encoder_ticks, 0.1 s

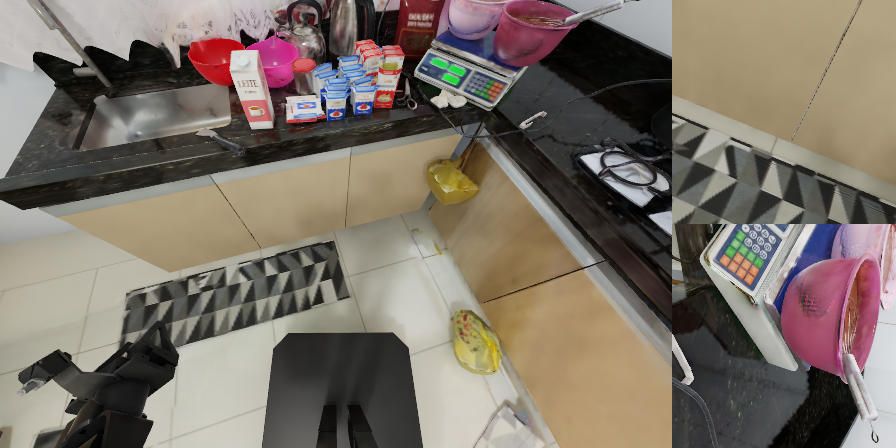R joints -52 72 26 -68 38 45 -37, 627 -589 343, 85 23 -48, 47 8 88, 65. L joints -55 0 17 135 31 19 -18, 242 347 77, 77 38 -52, 55 -81 22, 54. Torso joints 13. Base. Camera 218 25 503, 50 0 -87, -1 -100 0
1461,2870,2342,1271,2476,2565,1622,65,1419,2053,2244,3581,2398,2262,1847,54,13,0,0,2048

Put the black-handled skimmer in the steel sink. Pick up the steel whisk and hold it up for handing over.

1461,2870,2342,1271,2477,2565,1622,65,1419,2053,2244,3581,2397,2262,1846,54,13,10,2,2045
